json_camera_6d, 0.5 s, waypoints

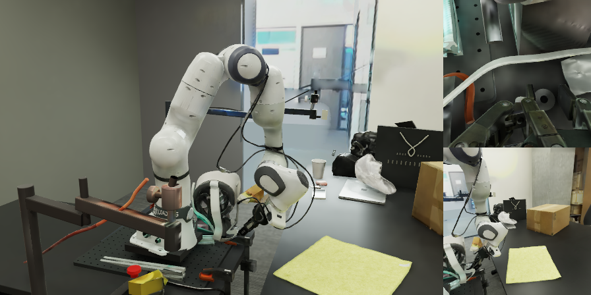R 71 330 1322, -59 65 47, 48 -18 86, 29. Camera 613, 0 -98 -21
{"arm": {"position": [0.071, 0.330, 1.322], "rotation": [-0.648, -0.733, 0.207, 0.482, -0.185, 0.857], "gripper": 0.029}}

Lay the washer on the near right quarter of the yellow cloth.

{"arm": {"position": [0.101, 0.304, 1.297], "rotation": [-0.648, -0.730, 0.215, 0.485, -0.179, 0.856], "gripper": 0.000}}
